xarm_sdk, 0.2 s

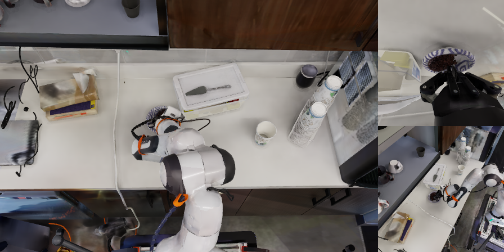R 647 145 50, 61 20 -77, -32 95 0, 9. Camera -71 17 1384, 45 -1 -89, -2 -100 0
arm.set_servo_cartesian([646.5, 144.8, 49.5, -180.0, 40.0, -161.5])
arm.set_gripper_position(90)

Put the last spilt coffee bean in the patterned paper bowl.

arm.set_servo_cartesian([635.5, 145.7, 64.6, -182.6, 38.2, -164.6])
arm.set_gripper_position(489)
